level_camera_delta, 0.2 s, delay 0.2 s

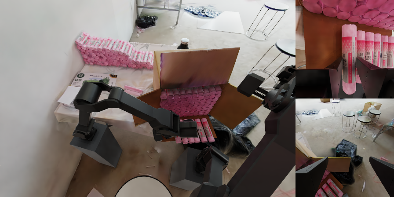R 387 322 244, 57 57 59, 72 0 -69, 86. L 141 620 247, 36 88 32, 91 -40 8, 22. Camera 653, 0 81 59, 100 0 0

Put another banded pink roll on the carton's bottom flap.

R500500500 L504502500500501500495
